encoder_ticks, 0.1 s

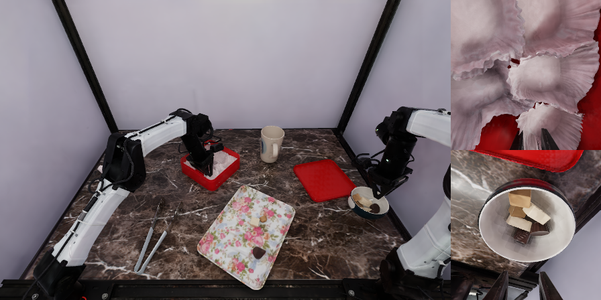R joints -10 95 74 -78 6 -38, 246 -471 115, -17 -5 -98, 43 -90 -3, 32. L joints -32 152 143 -76 20 9, 414 75 32, -13 -34 -93, -64 -69 34, 18. Camera -171 -3 652, 76 1 -65, 0 -100 -1
1935,3125,2890,1161,2111,1611,32,1683,3782,3676,1183,2279,2150,18

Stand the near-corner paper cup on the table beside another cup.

1935,3125,2890,1161,2111,1611,31,1681,3787,3676,1174,2272,2144,19
